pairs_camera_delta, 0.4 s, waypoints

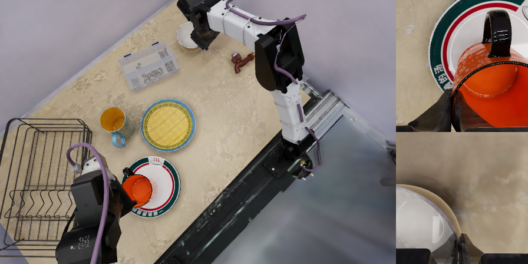R 17 -336 823, 15 -21 97, 73 69 4, 5. L -207 181 597, -23 -12 96, 84 -52 14, 4. Camera 767, -1 -24 -97

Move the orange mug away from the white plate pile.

R: rotation rx=-0.5 ry=+0.5 rz=-0.1 grip=+31 | L: position x=+10 y=-7 z=-3 rotation rx=-0.4 ry=-0.3 rz=-0.2 grip=-4
